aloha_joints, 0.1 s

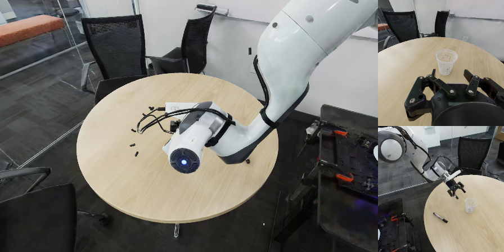R joints 26 60 0 -86 -71 111 -38, 663 91 116, 34 -82 -47, -92 -38 0, 88. Camera 433 590 636, 31 -64 -70, -90 -44 1
[0.447, 1.043, 0.000, -1.508, -1.238, 1.935, -0.663, 1.00]

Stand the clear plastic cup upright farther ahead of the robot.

done
